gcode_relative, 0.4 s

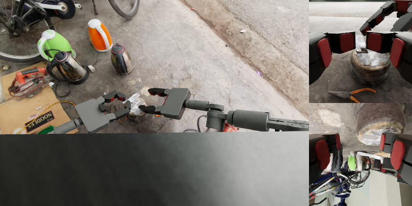R 553 45 109, 36 74 -57, -90 44 1, 106. L 533 155 158, 56 -78 -29, -82 -57 -5, 2. Base. Camera 139 1 979, 41 -1 -91, -1 -100 0

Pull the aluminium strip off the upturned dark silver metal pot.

T1 G91 G1 X0.8 Y-3.0 Z1.1 A-0.3 B-0.1 C0.0 S106.0
T2 G91 G1 X19.2 Y12.6 Z0.0 A1.4 B1.1 C0.9 S0.0
